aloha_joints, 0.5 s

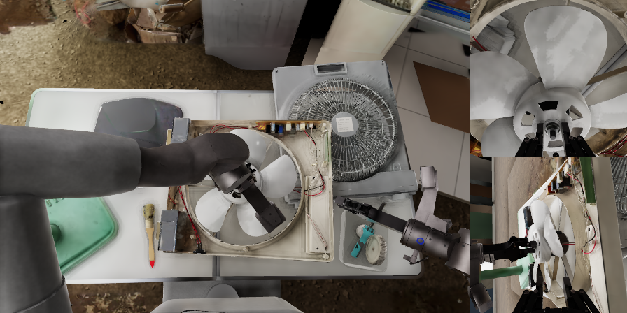R joints -71 53 57 -122 122 55 9, 277 -274 233, 47 76 -45, -8 -47 -88, 26. L joints -119 5 128 -103 -43 19 -40, 345 -42 163, 8 -14 -99, -61 78 -16, 24. Camera 158 3 979, 30 -4 -95, -1 -100 4
[-2.081, 0.089, 2.238, -1.802, -0.751, 0.337, -0.705, 0.34, -1.243, 0.924, 0.988, -2.131, 2.135, 0.965, 0.153, 0.36]

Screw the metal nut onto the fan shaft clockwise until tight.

[-2.082, 0.089, 2.238, -1.803, -0.749, 0.334, -0.705, 0.60, -1.243, 0.924, 0.988, -2.131, 2.135, 0.965, 0.153, 0.36]
